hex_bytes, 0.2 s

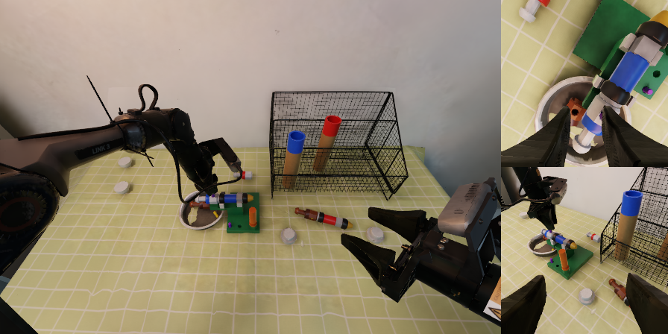R 171 310 159, -58 37 72, 78 3 62, 69. L -117 441 350, 17 98 11, 50 2 -87, 25. Camera 548, -2 73 69, 100 2 0

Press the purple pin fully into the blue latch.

8008008008008008004DD7F87F78178018B07FCBEC
